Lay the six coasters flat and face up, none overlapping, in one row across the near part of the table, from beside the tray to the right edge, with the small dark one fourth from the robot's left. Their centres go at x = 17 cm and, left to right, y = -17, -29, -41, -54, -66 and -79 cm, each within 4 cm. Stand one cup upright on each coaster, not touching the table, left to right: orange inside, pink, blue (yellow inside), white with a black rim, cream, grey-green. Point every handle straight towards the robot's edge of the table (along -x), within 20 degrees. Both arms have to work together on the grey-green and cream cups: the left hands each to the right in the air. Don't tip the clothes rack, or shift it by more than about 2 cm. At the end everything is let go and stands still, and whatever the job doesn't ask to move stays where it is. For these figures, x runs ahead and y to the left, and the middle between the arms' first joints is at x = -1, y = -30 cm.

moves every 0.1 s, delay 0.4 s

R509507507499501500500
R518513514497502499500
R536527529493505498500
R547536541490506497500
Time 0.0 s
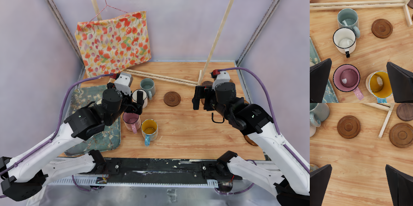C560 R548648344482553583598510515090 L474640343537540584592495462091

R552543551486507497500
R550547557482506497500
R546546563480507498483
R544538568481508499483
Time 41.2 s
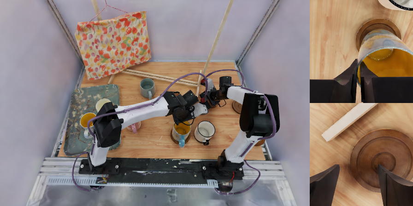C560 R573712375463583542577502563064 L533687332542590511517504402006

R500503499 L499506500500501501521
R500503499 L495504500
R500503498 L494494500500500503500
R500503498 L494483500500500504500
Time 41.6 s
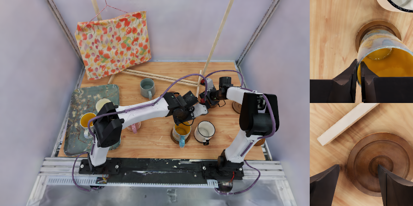C560 R573713376464582544577500563064 L534688333544589511517504402017

R500503498 L490461500500498504500
R500503498 L485447499499496504500
R500502498 L461448500499490505500
R500502497 L438457500498485506500
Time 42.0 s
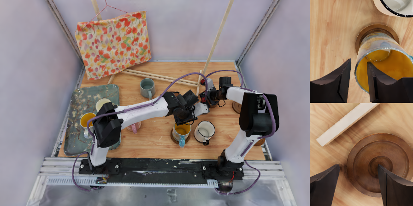C560 R573713377464582545577500563064 L535685333546588511516504401028

R500502497 L415480503497479507500
R500502498 L406498509497475506500
R500502498 L402520511498471506500
R500502498 L405531514499468505500
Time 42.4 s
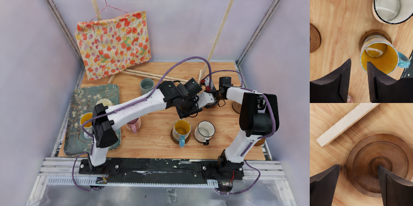C560 R573713377464582545577500563064 L537667334551585514519505402028

R500502498 L409535516501467503506
R500502498 L411533519503466501506
R500502498 L412532520504467501507
R500502498 L411532520504469501500
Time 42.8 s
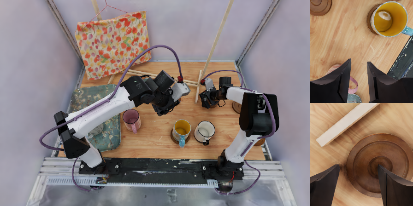C560 R573713377464582545577500563064 L511655333551583522538502407028

R500502498 L416537518502474503500
R500502498 L420542516501479504500
R500502498498500500460 L445548512499488505500
R500501498498500500460 L469552507497497505500
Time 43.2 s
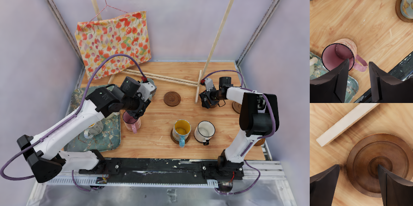C560 R573713377464582545577500563064 L479660336543581540568500427035

R500501497498500500460 L490543505497503505500
R499500495497500501464 L498532505497504505500
R499500495497500501464 L498522505498503505500
R499500495497500501464 L497519505497502505500
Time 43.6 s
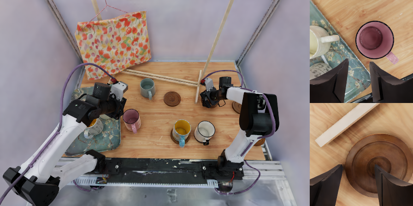C560 R573713377464581545577499564054 L456665340533578554585501447036

R499500495 L496521502496501505500
R499500495 L495521501495501505500
R499500496 L495520501495500505500
R499500497 L495515501496500504500
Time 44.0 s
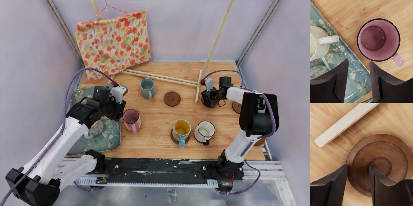C560 R573713378464581546577498564037 L454671341534577554584502446036

R499500497 L497508501498500503500
R499500497 L498501501
R499500497
R499500497
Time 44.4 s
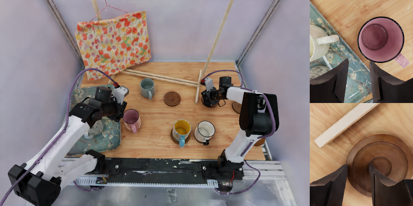C560 R573713378464581545577499564037 L454675341532580551583502444036

R499500497
R499501497
R499501498
R499501498
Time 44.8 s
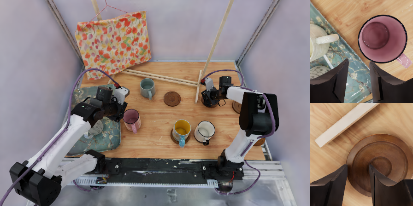C560 R573713377464582545577499564037 L454676341532581550583503444036

R499501498
R499500498
R499500498
R499501498
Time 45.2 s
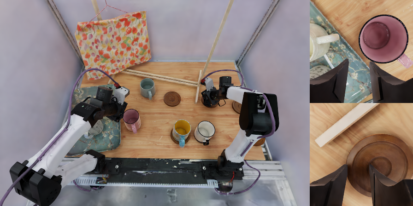C560 R573713377464582545577500564037 L454676341531581550583503444036

R499500498
R499501498
R499500498
R499501498
R500500498
R500500498
R500501498
R499500498
R500501498
R500487498
R500473498
R497449497500499500490
R495426503503498499490
R487407510509496499490
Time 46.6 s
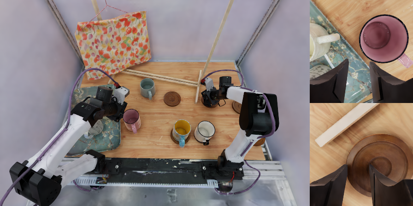C560 R573713377463582545577500564037 L453676341531581550583503444036

R480395517514495498490
R459408509515493498490
R445426500513493498490
R434456493512493498490
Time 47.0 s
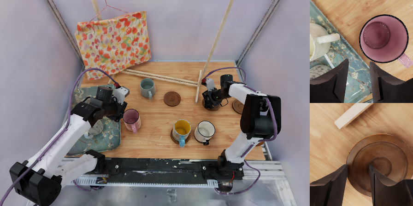C560 R572705369462587533578510562037 L453676341531581550583503444036

R430473495512494498490
R430488501515495499490
R430499504516496500490
R428504509518497501490
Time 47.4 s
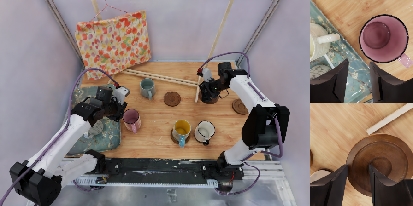C560 R559684365459586530572510569037 L453676341531581550583503444036

R425503514521497503490
R421503515522497505490
R419508512520498507490
R421510504519498508490
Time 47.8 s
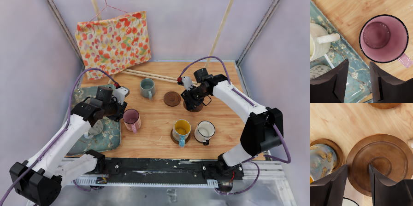C560 R537687352459589520564512576037 L453676341531581550583503444036

R421508498519498509490
R429505486519499510490
R435504475517499511490
R448506465515500512490
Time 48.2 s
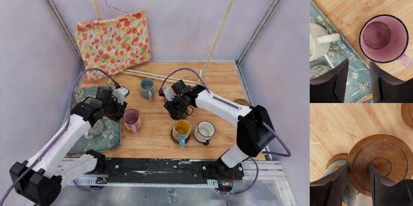C560 R517695343460590518557509582037 L453676341531581550583503444036

R456506461514501512490
R463507476514503514490
R467505492514504515490
R467493513515506517490
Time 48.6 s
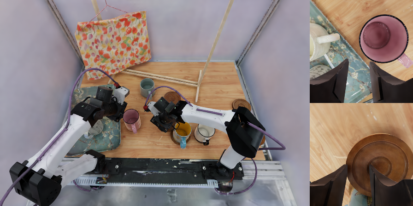C560 R502704328461590517550505587037 L453676341531581550583503444036

R468490515510505516490
R471490515508504515490
R472489514507502514490
R472489513507501514490
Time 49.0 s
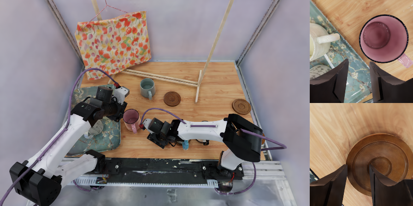C560 R500712313462590521547500588037 L453676341531581550583503444036

R473489512506501513490
R473489512506500513490
R473489512506500513490
R472480513507500514490
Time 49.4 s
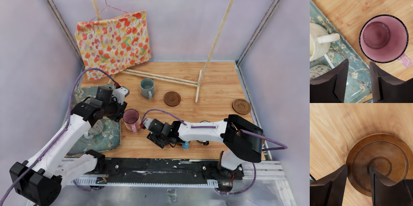C560 R499712314461589524550499586037 L453676341531581550583503444036

R470472513508500516490
R459467518510500520490
R448463524512500524490
R447472525512500524490
R447481525513500525490
R453482524512500522490
R460482522512500520490
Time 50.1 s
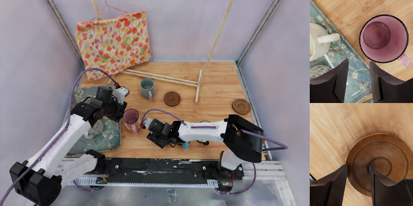C560 R499712314461589524551499586037 L453676341531581550583503444036

R463477520511500518490
R466477519511500516490
R467477519510500516490
R467477519510500515490
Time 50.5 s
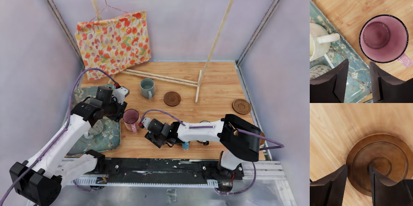C560 R495713316455585525551501586037 L453676341531581550583503444036

R468477518510500515490
R471479516509500514490
R474480515508500512490
R478483513507500510490
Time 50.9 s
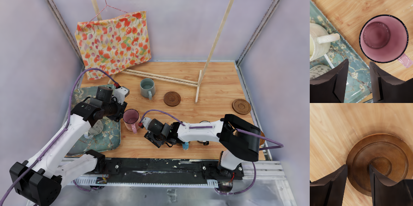C560 R493712316452584526551502586037 L453676341531581550583503444036

R482485510506500508490
R485487508505500507490
R490491505503500505490
R494495502501500503490
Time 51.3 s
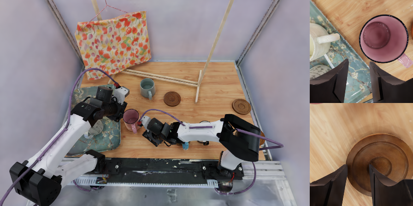C560 R490710318447580529551502586037 L453676341531581550583503444036

R498497501
hold
hold
R502501499
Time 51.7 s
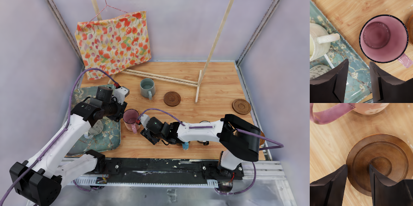C560 R486707320443575533551501586037 L453676341531581550583503444036

R502501499
R502500499
R502501499
R502501499
R502501499
R501501499
R501501498
R511498494498500495490
R520495489496500491490
R524503488495500489490
R522510489495500489490
R515512492496500492490
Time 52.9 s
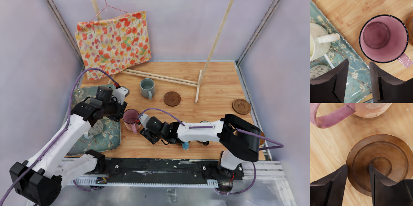C560 R485707321442575533551501586037 L453676341531581550583503444036

R511511494497500494490
R507509495497500496490
R505508496498500497490
R505507496498500497490
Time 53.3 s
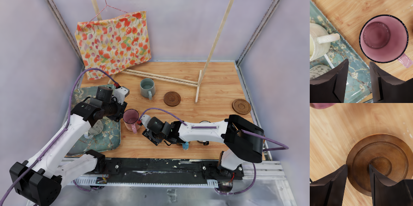C560 R490707318448580530551500586037 L453676341531581550583503444036

R505507497498500497490
R505507497498500497490
R504506497
R502505498
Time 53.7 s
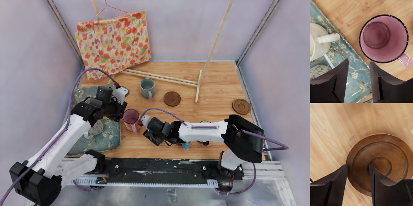C560 R491708318450581530551500586037 L453676341531581550583503444036

R501503499
hold
hold
hold
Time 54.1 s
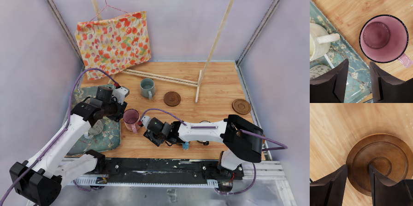C560 R492709317451582529551500586037 L453676341531581550583503444036

hold
R499502500 L504502507498500501500
R499506500 L507504514495499503500
R499509500 L512512522490499506500
R498512500 L515518526486498509500
R498512500 L511526517489499508500
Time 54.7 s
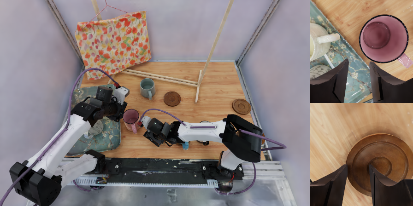C560 R493710317452583528551500586037 L453676341530581550583503444036

R498511500 L504528506493499505500
R498507500 L498523498
R500507500 L497522497
R501506499501500501515 L498520498
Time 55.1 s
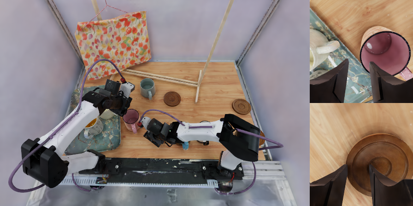C560 R493712317453584528551500586037 L458680349525587541583502444036

R501505499501500501515 L498518498
R501502499500500501515 L499513499
R503498499 L498511498
R504486499 L498509497
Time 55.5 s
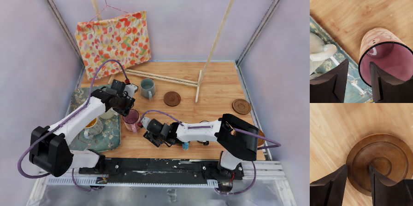C560 R492713317452583528551500586037 L458686350523590538583502444036

R504475499 L497508496
R504452506500500498500 L497509495
R501430514500500499500 L497509495
R509427537499500498500 L497508496
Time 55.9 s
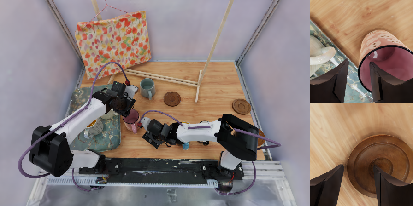C560 R492713317451582528550500586051 L458688350523589539583502445036

R524437554498500495500 L498504498
R543465567495499490500
R550485569493497487500
R548502567491494485505
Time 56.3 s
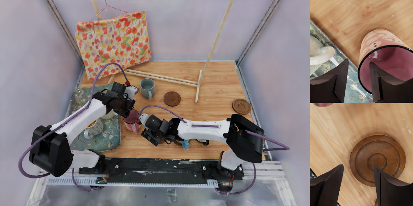C560 R490701319451583528550501586051 L458690349523589538583502445036

R545509565490492486505
R542509566491491487508
R541506567492491489505
R541508567493492490507
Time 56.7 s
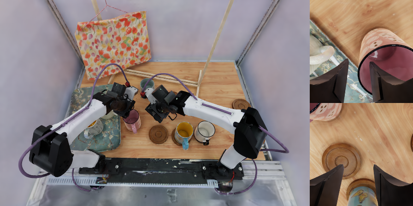C560 R497685341454583531556500583051 L458690349523590538583503445036

R541513565492492491500
R539525556492493492505
R535536547492493493500
R525541522492494495500
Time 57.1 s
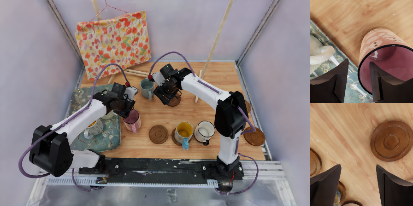C560 R511688370465591525556499583060 L458690349522590538583503445036

R513539506494494497500
R505523495496495499500 L500500500500500500464
R499510495499496501500 L500500500500500500464
R497503499500496502500 L501500500500500500476
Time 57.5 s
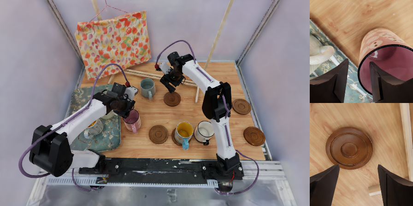C560 R522697392472594521555498584065 L458690349522590538583503445036

R497500499500497502500
R497498499500497502500
R498498499
R498498499
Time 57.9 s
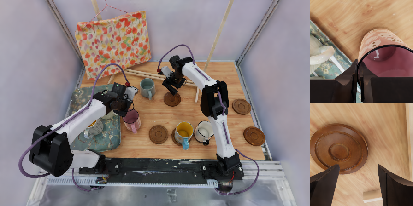C560 R525705392474595516553500585065 L458690349522590538583503445005

R499498499
hold
hold
hold
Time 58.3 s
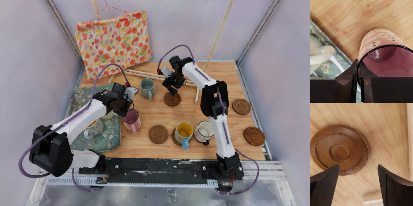C560 R525705392473595515552501585065 L458690349522590538583503445005

hold
hold
R501498500
R500498501
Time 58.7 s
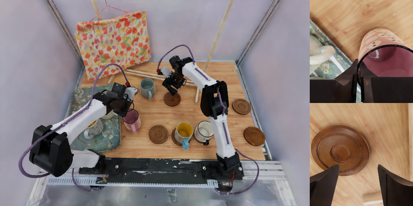C560 R524705392472595515551502586065 L458690349522590538583503445005

R500498501
R500497501
R500497501
R500497501
R500497501
R500497501
R500497501
R500497501
R500498501
R500497501
R500497501
R500498501
R500498501
R500498501
R500498501
R500498501
R500498500
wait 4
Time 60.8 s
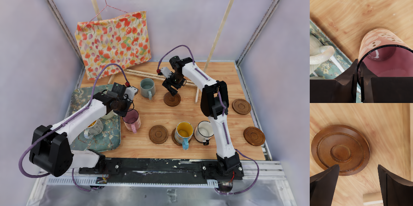C560 R524705392472595514550502586065 L458690349522590538584503445005

R500502500
R500502500
R500502500 L500489500
L500479500
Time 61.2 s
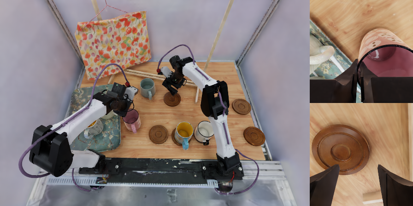C560 R524704392472595515550501586065 L458690349522590538584503445005

R500502500 L510465496500502500496
L522451493502503499496
L545454488503509498496
L561466483503512497496
L567483477501514497496
L567492476500514498496
L564494479501512497496
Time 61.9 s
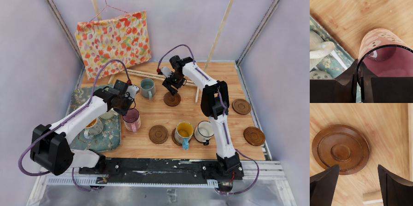C560 R524704392472595515550501586065 L461684348521591536582504443005

R500502500 L565492484504511496496
R501502500 L551496491505507494496
R500502499 L538501497505503493496
R501503499 L522495504505500492496
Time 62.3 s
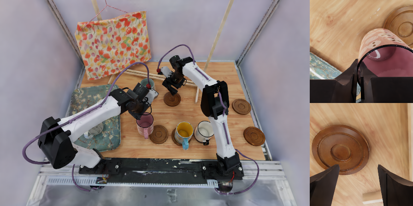C560 R524704392472595515550501586065 L482683339526592529570503429005

R500503499 L512491508505498493496
R501503499 L507489506505499494496
R501503499 L506489504504499495496
R501503499 L505490504503500495496
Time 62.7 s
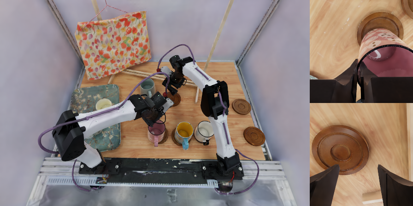C560 R524704392472595515550501586065 L496687333528593526562503421005

R501503499 L505489504503500495496
R500503499 L504489503503500495496
R500503499 L504490502503500496496
R501503499 L503491501502500497496
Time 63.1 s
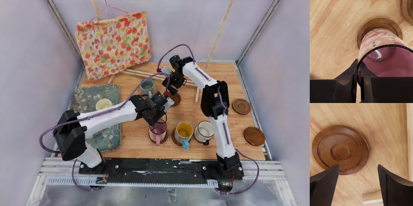C560 R524704392472595515550501586065 L497687334529592528563504422005

R501502499 L501491500502500497496
R501502499 L501494500
R500502499 L500496500
R500502499
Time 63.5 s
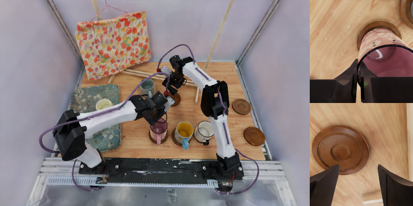C560 R524704392472595515550501586065 L498687335530591529563504423005

R501502499 L500502500
R501502499 L500503499
R501502499 L500503500
R500502499 L500502500
